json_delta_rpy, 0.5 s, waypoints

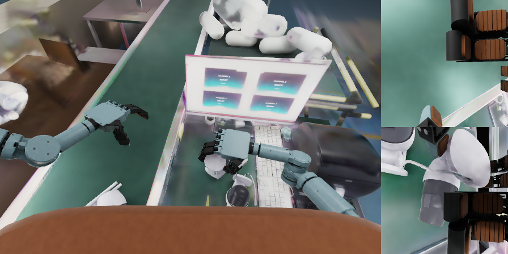R 388 -90 136, -6 4 -100, -64 -76 1, 68, tips -69 -65 113, -93 -151 119, -66 -154 116, -14 -81 61, 5 -92 52. L 473 249 216, -18 -4 -98, 97 -15 -17, 122, tips -79 56 118, -108 193 102, -82 204 99, -12 82 60, 8 91 52. Base. Camera 62 3 775, 62 2 -79, 1 -100 -1

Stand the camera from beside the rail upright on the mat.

{"right": {"position": {"x": 3.3, "y": -3.8, "z": 0.1}, "rotation": {"roll": -1.8, "pitch": -2.0, "yaw": 1.5}, "grip": 0.15, "thumb": {"thumb_x": -0.1, "thumb_y": 0.2, "thumb_z": 0.1}, "index": {"index_x": -0.1, "index_y": -0.2, "index_z": 0.0}, "middle": {"middle_x": -0.2, "middle_y": -0.4, "middle_z": 0.0}, "ring": {"ring_x": 0.0, "ring_y": -0.3, "ring_z": 0.7}, "little": {"little_x": 0.0, "little_y": -0.1, "little_z": 0.4}}, "left": {"position": {"x": -0.1, "y": -0.2, "z": -0.1}, "grip": 0.84, "thumb": {"thumb_x": 0.0, "thumb_y": 0.2, "thumb_z": -0.1}, "middle": {"middle_x": 0.1, "middle_y": -0.2, "middle_z": 0.2}, "ring": {"ring_x": 0.0, "ring_y": 0.2, "ring_z": 0.5}, "little": {"little_x": 0.0, "little_y": 0.1, "little_z": 0.2}}, "base": {"forward": 0.0, "left": -0.1, "turn_left": 0.0}}
